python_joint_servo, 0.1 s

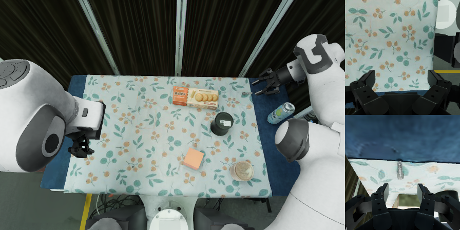R joints -23 65 -5 -54 39 90 2, 675 -408 66, -10 68 -73, -99 -13 2, 48. L joints 0 -40 0 -154 -1 113 45, 328 248 306, -3 -1 -100, -100 -1 3, 85. Camera 182 -8 866, 38 2 -92, 4 -100 0
right.servo_j([-0.399, 1.143, -0.080, -0.934, 0.677, 1.572, 0.031])
right.gripper.move(0.048)
left.servo_j([-0.002, -0.693, 0.006, -2.687, -0.014, 1.969, 0.781])
left.gripper.move(0.085)

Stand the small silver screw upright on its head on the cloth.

right.servo_j([-0.424, 1.219, -0.057, -0.832, 0.692, 1.527, 0.037])
